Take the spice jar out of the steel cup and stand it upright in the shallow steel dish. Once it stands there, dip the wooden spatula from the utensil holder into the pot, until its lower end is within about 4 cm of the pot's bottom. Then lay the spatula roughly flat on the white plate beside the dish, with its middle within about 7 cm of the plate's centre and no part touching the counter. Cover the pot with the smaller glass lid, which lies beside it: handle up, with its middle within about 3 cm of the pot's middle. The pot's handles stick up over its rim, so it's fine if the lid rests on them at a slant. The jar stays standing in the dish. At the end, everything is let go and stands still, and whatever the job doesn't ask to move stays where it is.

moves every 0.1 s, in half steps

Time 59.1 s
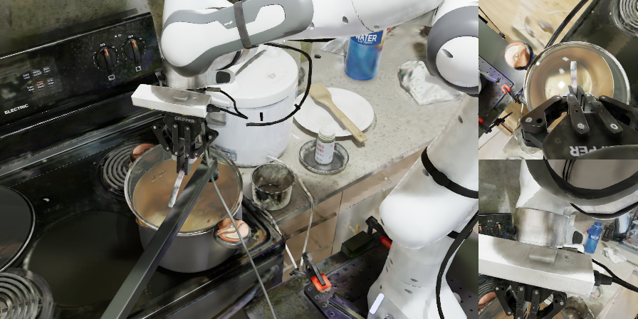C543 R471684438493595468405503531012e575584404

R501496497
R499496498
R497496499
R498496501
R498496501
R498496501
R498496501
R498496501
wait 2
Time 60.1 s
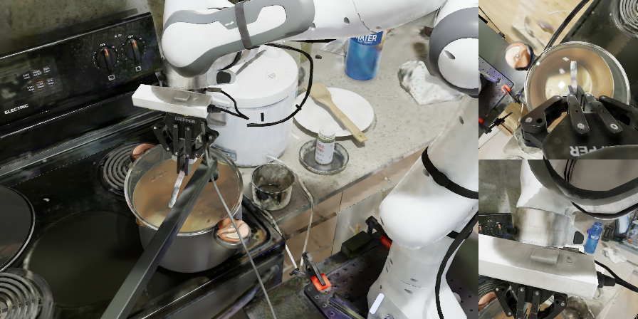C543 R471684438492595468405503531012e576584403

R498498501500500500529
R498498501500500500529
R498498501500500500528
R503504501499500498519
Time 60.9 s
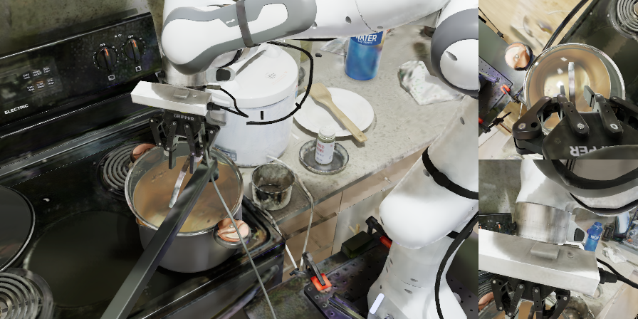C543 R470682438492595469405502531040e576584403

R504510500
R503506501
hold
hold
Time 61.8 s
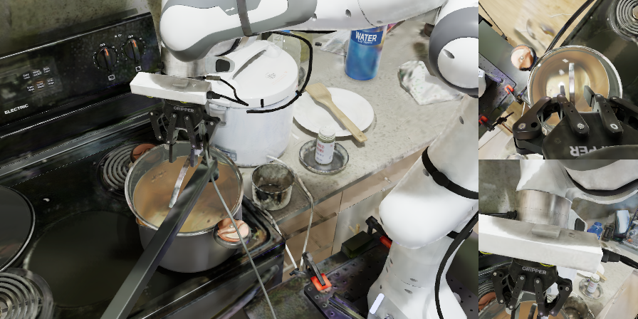C543 R471676439493594466405504530040e576584403

R504394520
R505430513
R502462508
R503484505
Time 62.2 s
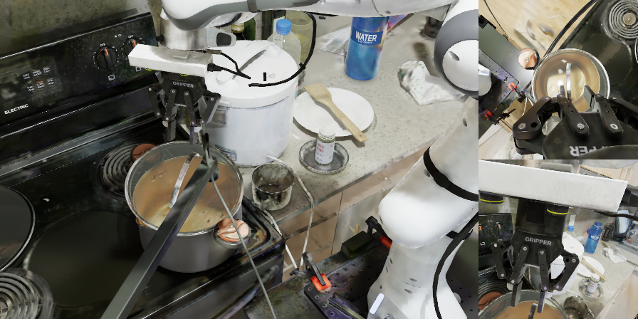C543 R471666440492594467405502530040e578584401

R503492505
R502494504
R502494504
R502494504
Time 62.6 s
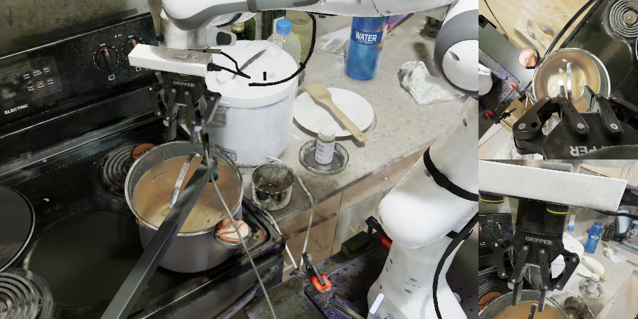C543 R471666441493594468405503531040e578584401

R501494502
R500496500
hold
hold
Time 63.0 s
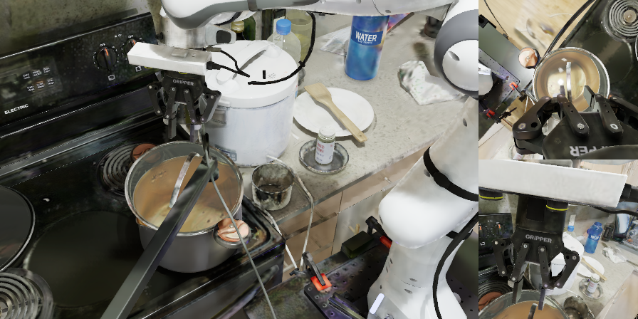C543 R471665441493595468405503531040e578584401

hold
hold
hold
hold
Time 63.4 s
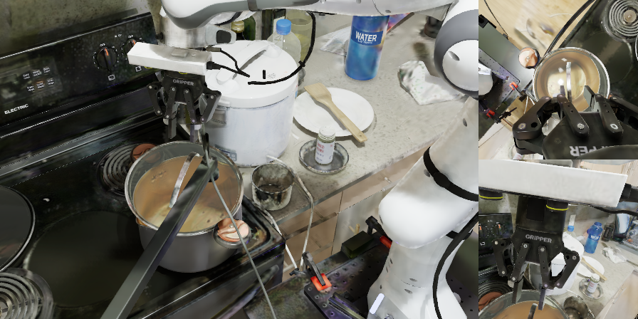C543 R471665441493595468405503531040e578584401

hold
hold
hold
hold
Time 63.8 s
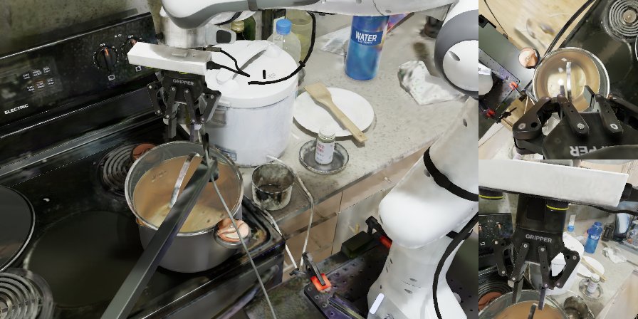C543 R471665441493595468405503531040e578584401

hold
hold
hold
hold
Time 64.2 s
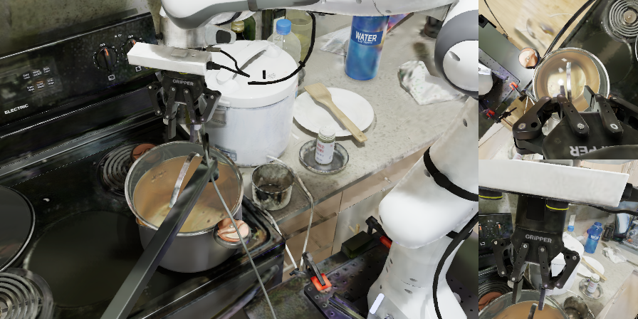C543 R471665441493595468405503531040e578584401

done
